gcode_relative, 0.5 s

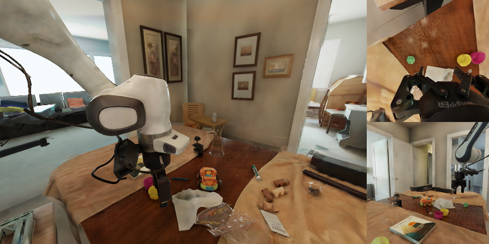R 410 -138 136, 1 1 -100, 32 95 1, 88. Camera 232 -455 476, 63 72 -29, 75 -66 -1

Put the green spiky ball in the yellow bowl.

G91 G1 X-32.1 Y-69.3 Z-34.4 A-1.1 B0.6 C-4.3 S88.2
